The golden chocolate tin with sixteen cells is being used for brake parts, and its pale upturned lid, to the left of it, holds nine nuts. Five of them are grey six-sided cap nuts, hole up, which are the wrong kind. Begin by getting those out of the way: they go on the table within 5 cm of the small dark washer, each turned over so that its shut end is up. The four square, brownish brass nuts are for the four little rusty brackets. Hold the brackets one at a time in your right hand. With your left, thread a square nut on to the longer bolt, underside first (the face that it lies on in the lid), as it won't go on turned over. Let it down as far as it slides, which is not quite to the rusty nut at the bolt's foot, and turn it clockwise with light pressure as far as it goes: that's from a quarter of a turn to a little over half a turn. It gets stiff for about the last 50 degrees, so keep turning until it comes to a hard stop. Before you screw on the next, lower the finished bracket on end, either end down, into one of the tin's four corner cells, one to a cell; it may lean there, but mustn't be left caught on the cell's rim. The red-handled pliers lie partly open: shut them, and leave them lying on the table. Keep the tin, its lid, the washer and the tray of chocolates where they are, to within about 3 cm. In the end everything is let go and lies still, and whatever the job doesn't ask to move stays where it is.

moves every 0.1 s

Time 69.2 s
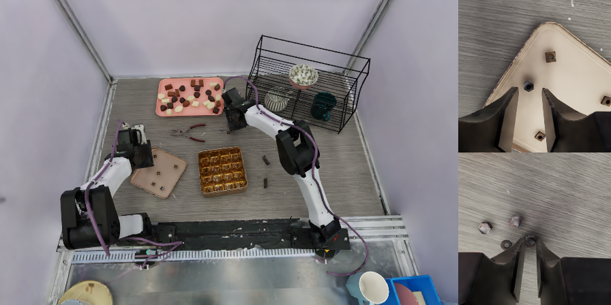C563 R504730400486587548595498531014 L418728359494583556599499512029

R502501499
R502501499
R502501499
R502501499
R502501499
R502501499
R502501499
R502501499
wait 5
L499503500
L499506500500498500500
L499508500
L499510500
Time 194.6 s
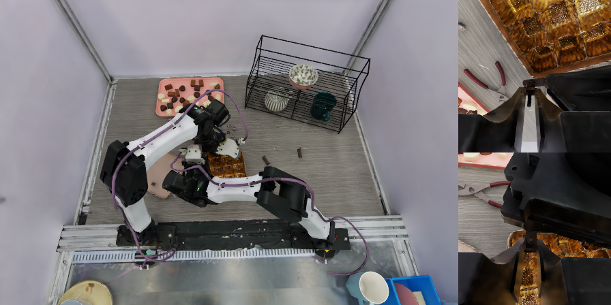C563 R475706353513520597598483490014 L478709359516599504464509407019

R502501500 L500500500500502500515
R501502500
R501502499
R500502499
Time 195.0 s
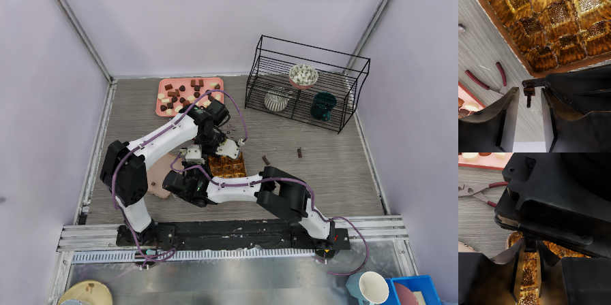C563 R475706353514519597598483490014 L478709359516599504463509408027

R500502499
hold
hold
L498487500
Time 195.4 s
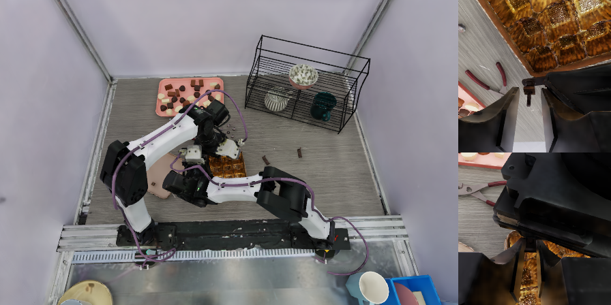C563 R476706353514519597598482490014 L478709359516599504463509408027

L496474501
L494461502
L494451504
L487464516500498500500
